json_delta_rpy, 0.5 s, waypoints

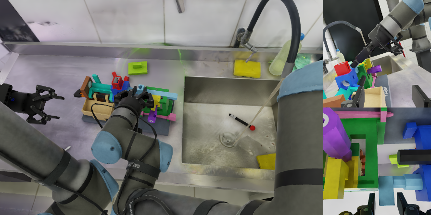R 473 148 401, 87 -7 -49, 8 100 0, 34. L 383 425 403, -7 -100 -2, -96 7 -27, 67. Camera 73 10 1020, 47 8 -88, 9 -100 -4

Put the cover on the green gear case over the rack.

{"right": {"position": {"x": -15.9, "y": -0.6, "z": 8.8}}, "left": {"position": {"x": -0.1, "y": 0.2, "z": 0.0}, "rotation": {"roll": 0.1, "pitch": 0.0, "yaw": 0.1}}}
